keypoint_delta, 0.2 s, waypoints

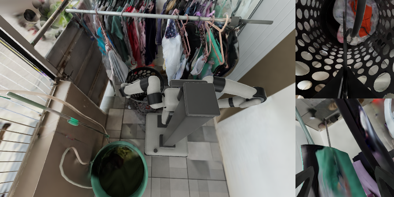R 387 978 574, 5 62 78, -86 -37 35, 89. L -89 1206 702, 2 100 4, 72 2 -70, 5. Camera 1606, -2 89 45, 100 2 0

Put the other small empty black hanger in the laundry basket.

L506566496499499499506500493
